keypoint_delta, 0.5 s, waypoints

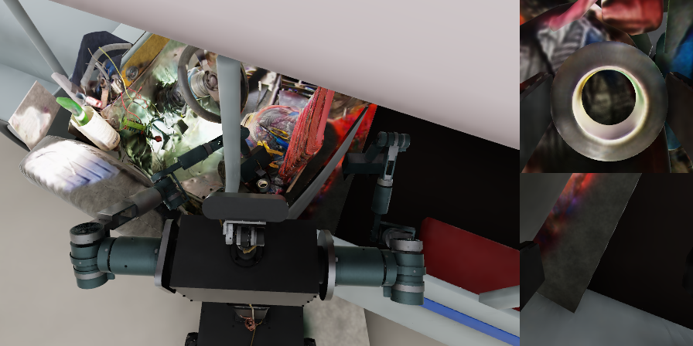R 398 1126 586, -2 100 3, 100 2 0, 80. L 22 1225 602, 41 80 -43, -74 1 -67, 61. Camera 1263, 1 88 47, 100 -1 0

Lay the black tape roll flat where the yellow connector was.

R500500500 L500505499490501492510500509
